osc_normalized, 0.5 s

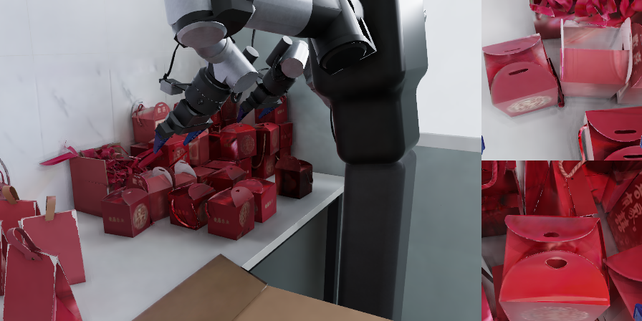R 440 -236 232, 72 -19 -67, -25 -97 0, 102. L 397 226 232, 70 -6 -71, -9 -100 0, 102. Camera -323 1074 483, 50 -83 -25, -85 -52 0

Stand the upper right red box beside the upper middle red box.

[0.240, -0.050, -0.050, 0.112, 0.421, 0.019, -0.99, 0.000, 0.000, 0.000, 0.000, 0.000, 0.000, -0.99]
